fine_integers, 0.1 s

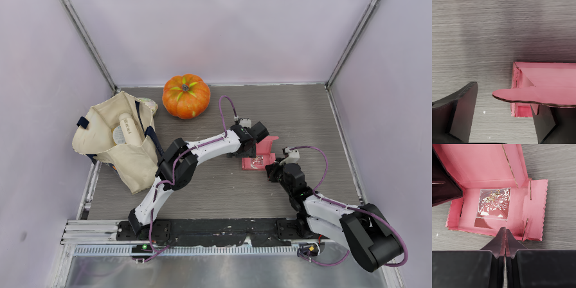R 249 -196 39, 86 26 -44, 11 -93 -34, 0. L 310 -77 45, 47 1 -88, -1 -100 -1, 66. Camera -168 12 962, 50 1 -87, -1 -100 -2
24891,-19554,3921,-23948,1116,-14111,0,30973,-7699,4535,-30371,183,-7580,6640

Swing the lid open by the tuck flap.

24909,-19550,3947,-23942,1116,-14116,0,30198,-7764,3523,-30386,470,-7387,6621
